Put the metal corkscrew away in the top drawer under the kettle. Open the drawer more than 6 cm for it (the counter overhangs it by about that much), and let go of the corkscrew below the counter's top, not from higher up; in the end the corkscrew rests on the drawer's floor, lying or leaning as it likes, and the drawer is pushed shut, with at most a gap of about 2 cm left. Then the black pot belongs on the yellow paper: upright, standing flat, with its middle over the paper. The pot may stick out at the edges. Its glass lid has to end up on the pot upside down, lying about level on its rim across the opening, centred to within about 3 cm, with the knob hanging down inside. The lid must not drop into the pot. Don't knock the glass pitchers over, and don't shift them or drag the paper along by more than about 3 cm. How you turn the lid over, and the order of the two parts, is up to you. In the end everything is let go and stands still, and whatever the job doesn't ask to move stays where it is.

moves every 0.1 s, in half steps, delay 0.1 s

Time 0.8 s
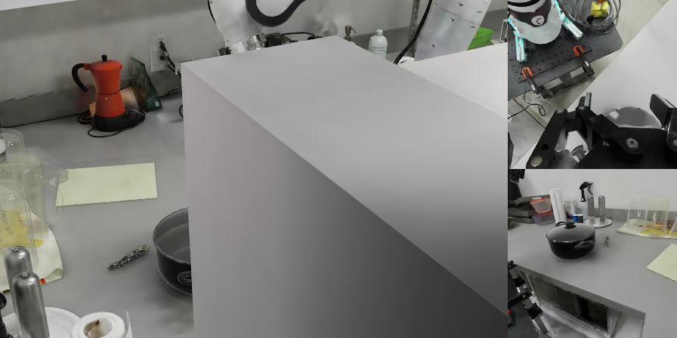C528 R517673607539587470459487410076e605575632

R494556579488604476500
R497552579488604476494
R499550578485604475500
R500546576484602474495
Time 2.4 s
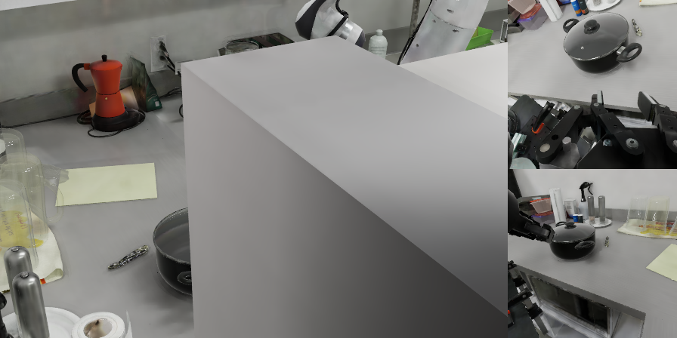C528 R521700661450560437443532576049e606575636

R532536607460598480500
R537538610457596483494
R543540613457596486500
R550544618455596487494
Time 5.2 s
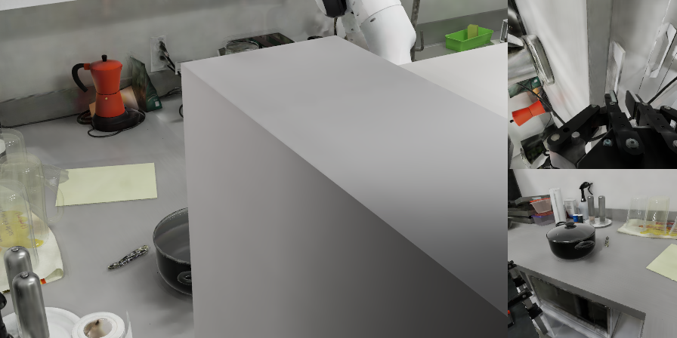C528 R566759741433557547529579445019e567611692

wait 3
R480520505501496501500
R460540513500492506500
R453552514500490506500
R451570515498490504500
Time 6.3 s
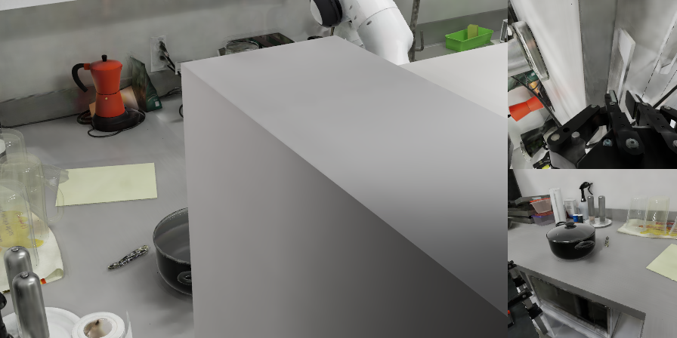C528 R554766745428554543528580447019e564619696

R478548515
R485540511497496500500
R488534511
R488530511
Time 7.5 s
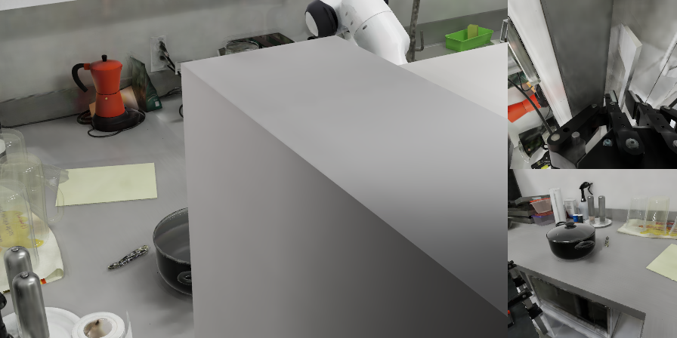C528 R547774748426552541527581447019e561627698

R503520503
R501518501
R501514501
R499510501
R499504501
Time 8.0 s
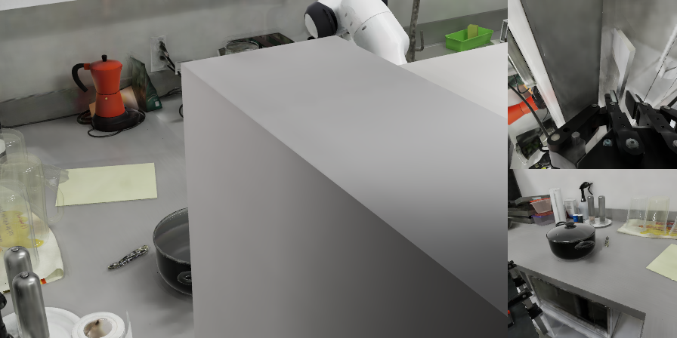C528 R547776748426554541528580447019e561628699

hold
R497498500
R497496500
R497496500
R497496500
R497496500
R497496500
R499496501
R499496501
R499496501503500500481
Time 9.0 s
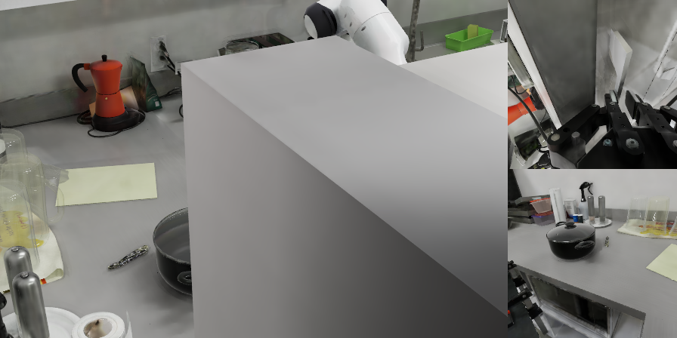C528 R547777748427554541529579446019e561629699

R499496501501500501481
R497496500501500501483
R500500497500500500490
R500500497500500500490
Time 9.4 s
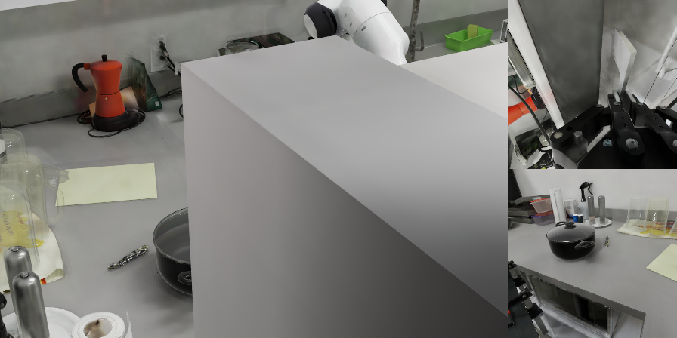C528 R547776749426554541529580447011e560628699

R500500497500500500490
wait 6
R500498494
R503496492
R505496487
R506496483
R509496478
R512496472499500499490
R517496465495502494490
R521498458492504491490
R524498450485504487490
R529498443479506484490
R532498437474506481490
R534498433471506478490
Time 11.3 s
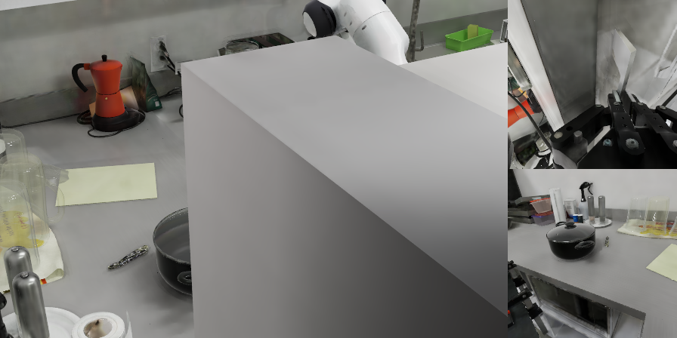C528 R548776747430559540531576443011e559626697

R536498431470508473490
R538498429470510471490
R538498429473510468490
R538498429476512468490
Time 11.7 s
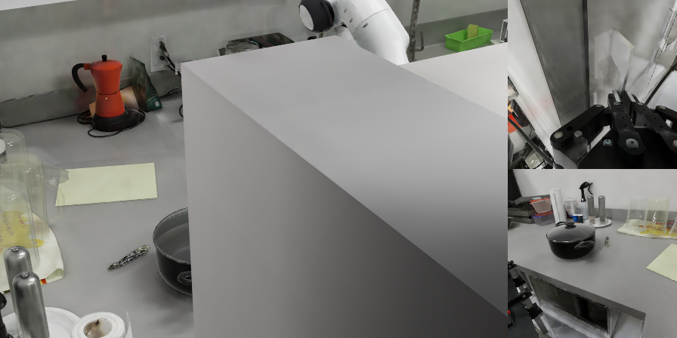C528 R551776743439571536536565433010e556620692

R535498432478512468490
R535498435478514468490
R533498439480512470490
R532498440481510471490
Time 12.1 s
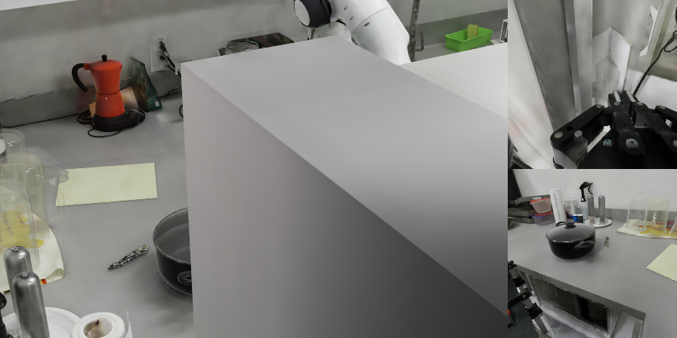C528 R553776737453582533540553425010e552616687

R529498446481508474491
R529498449482506478491
R524498453484504480491
R523498457484502482491
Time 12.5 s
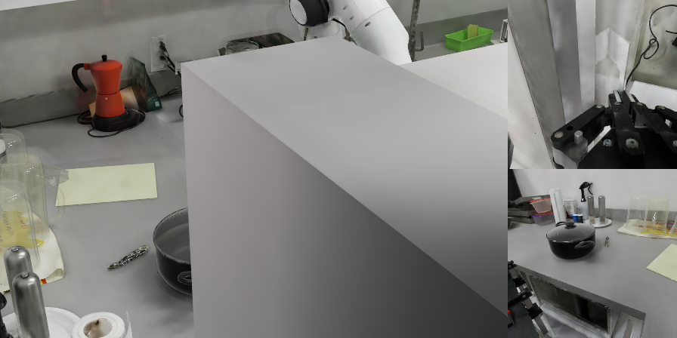C528 R556776733465589529543543420009e549614683

R521498461484500485491
R520498465483500488492
R517498468485500492492
R517498471486498494492
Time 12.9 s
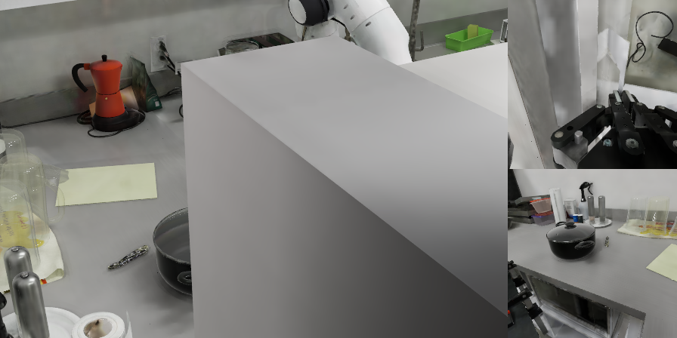C528 R557776731472593525544536418009e548613682

R514498474490498495492
R514498476492498497492
R512498478492498497492e519490509
R512498478492498497492
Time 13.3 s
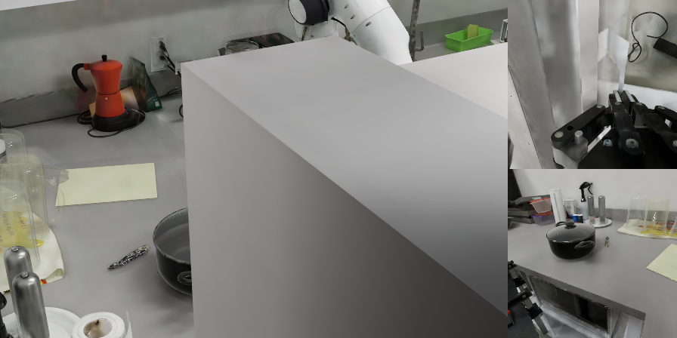C528 R557776730473593523544533417009e548613682

R512498478493498498492
R511498479494498500492
R509498483
R506498486
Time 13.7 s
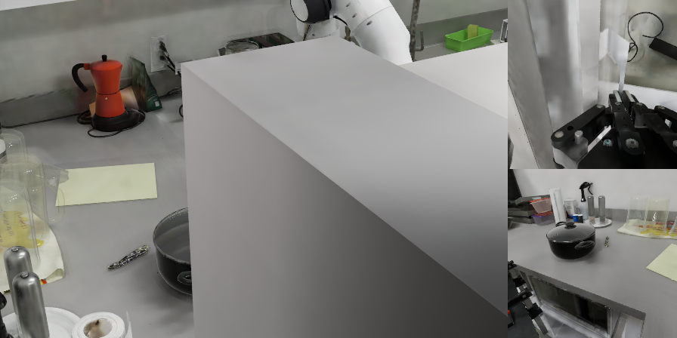C528 R558776729474594521545531416008e550612682

R505498490
R503498494
hold
R498498504
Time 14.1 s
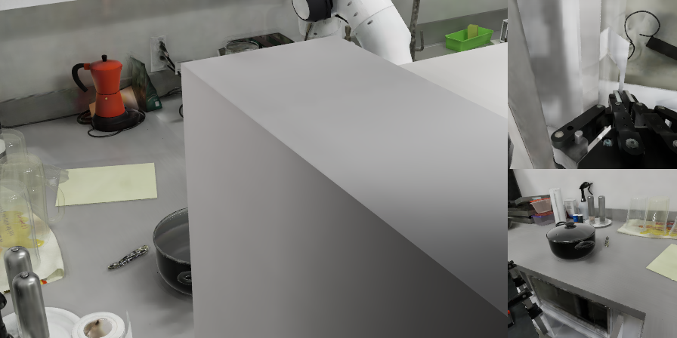C528 R559776727474595519545530416008e551612683

R497498506
R497498506
R497498506
R497498506
R497498506
R497498506
R497498506
R497498506501500501514
R497498506501500501505
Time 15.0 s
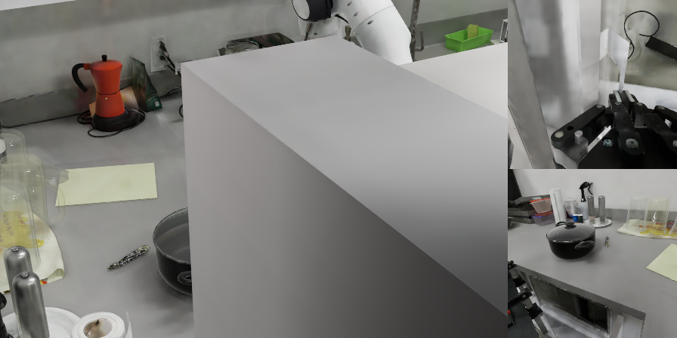C528 R559776726474595519545530416008e551612683

R497498506500500500505
R498500504
R501502504
R501502504
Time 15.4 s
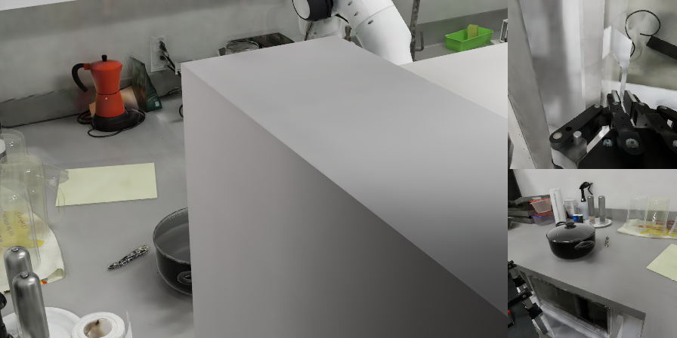C528 R559776727473594519545530416013e551611682

R501502504
R501502504
R501502504
R501502504
R501502504
R503496503496494498500
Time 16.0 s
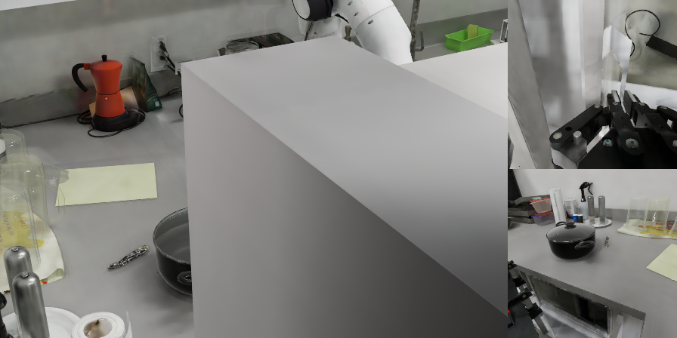C528 R559776727473594519545530416013e551611682

R503490503489486497500
R503480500486480499500
R503472500487476504500e555468515
R503456497491474511500e569454510
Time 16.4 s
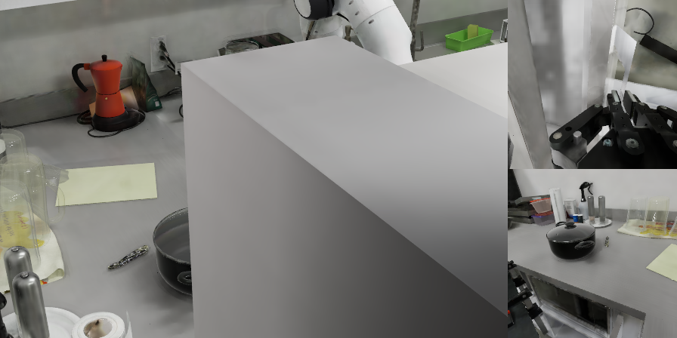C528 R559775727473596511553524418013e553610683

R503440494494474517500
R502418496502482523500
R493402496506490527500
R480380502513496529500
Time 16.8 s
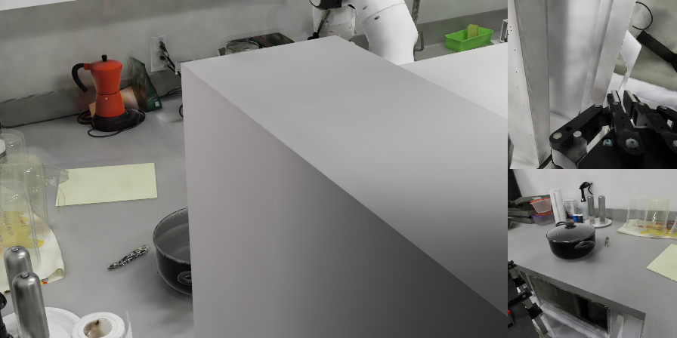C528 R560769728468595505561524424013e561604683

R473366509517500530500
R463362502513508532500
R454364491510514534500
R421410450502500526500
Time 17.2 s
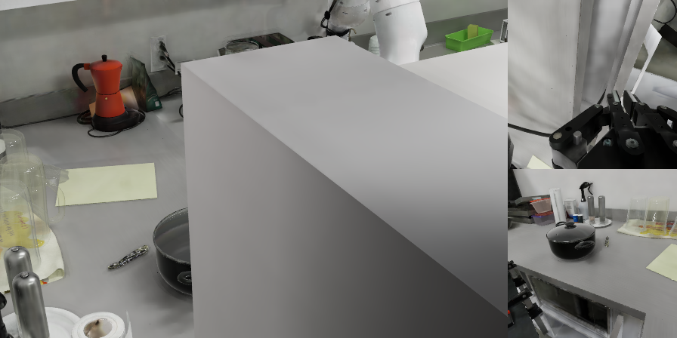C528 R556752732457589513555537425013e569593675

R390454414497486517500
R367492381493472507507
R356514363492464500507
R362518358495458494508
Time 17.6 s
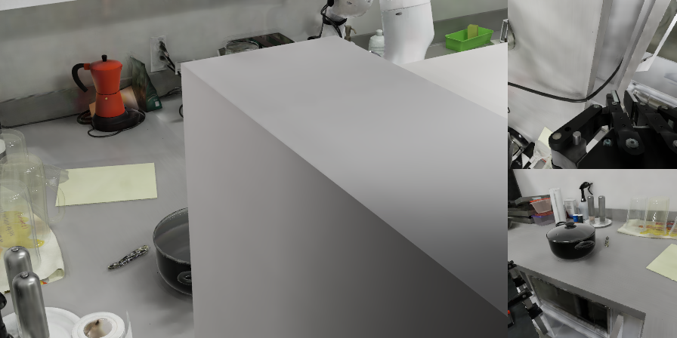C528 R541743723449585509557542430018e572586666

R375516360497456491500
R386506363500452492506
R392500366503448492500
R396492370506438492506
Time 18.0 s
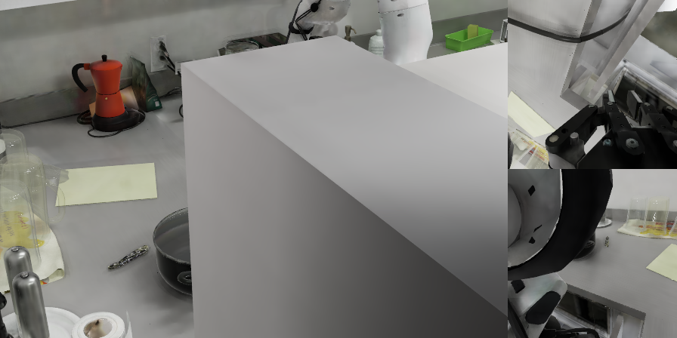C528 R520745703451587495575539446025e565586661

R396484373509430492500
R390478381514420495506
R385474386520412498500
R379474391524404502507
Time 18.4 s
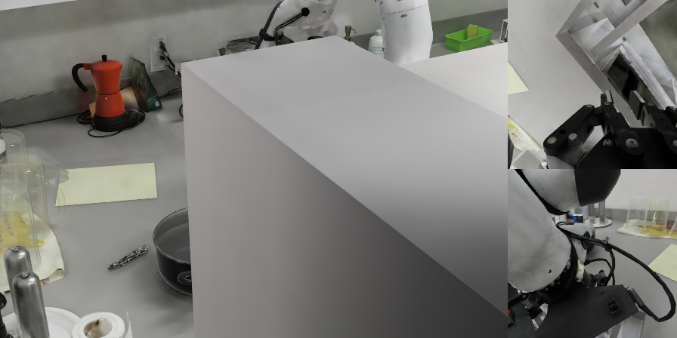C528 R502742684459589482591538481032e561586653

R378476395527398505500
R378478401529394508506
R379482405529392511500
R380488409531390512506
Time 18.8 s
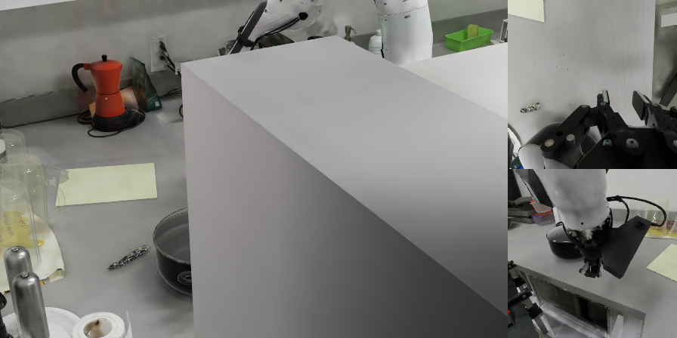C528 R482736668468592476585539535039e557585647

R380494412531388512500
R380502412531388512506e435534465
R380508409529386511500e429540462
R380514407531386507506
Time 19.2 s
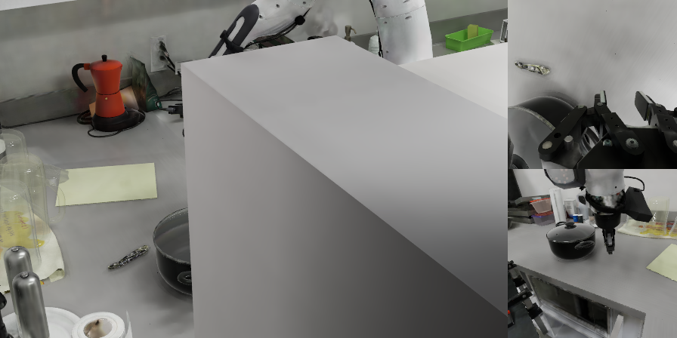C528 R463730655474594477548533581045e553587642

R382518408532384503500
R385524405534386498507
R386530404536386494500
R389546393536390489506
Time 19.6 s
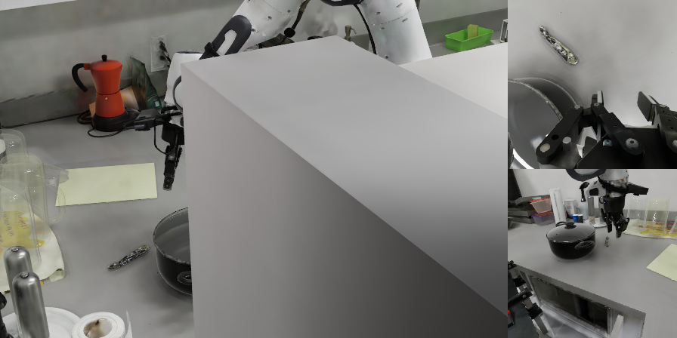C528 R445726640482597483492516598052e545592635

R392560382536394483500
R409578367532408478506
R423590356528418477500
R451580401519446479500
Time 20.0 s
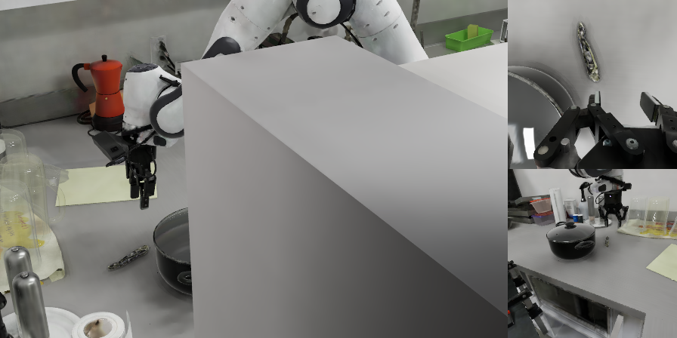C528 R430729620492599494445500583058e535601626

R472564449510468485500
R487546495506484489500
R498532518503490489500
R506524519503492489500
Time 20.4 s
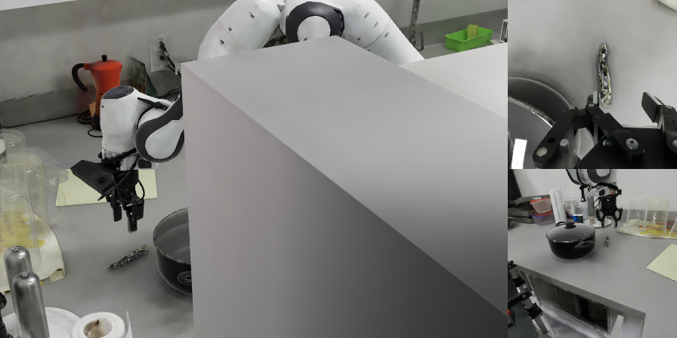C528 R424735608495600499432497574060e528610620

R511524509500494489500
R510522502500496492500
R507520496e495512488
R504512496
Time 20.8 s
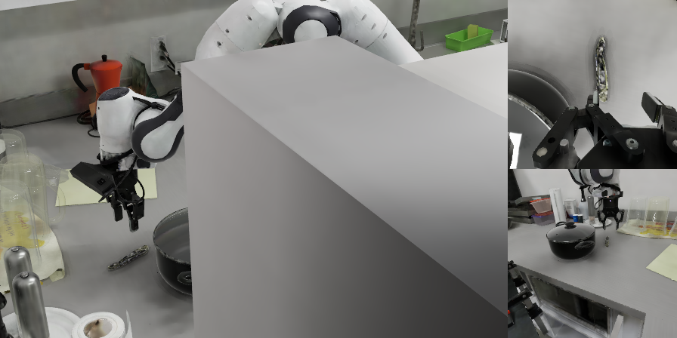C528 R425737611499600500430499572060e527612620

R503504494
R500498492
R502494493
R502494496
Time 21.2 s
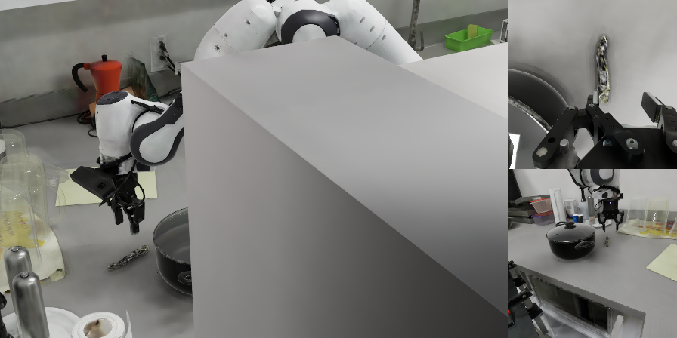C528 R425738610500600501430500571060e526613619

R503496500
R504498502
R504498502
R504498502
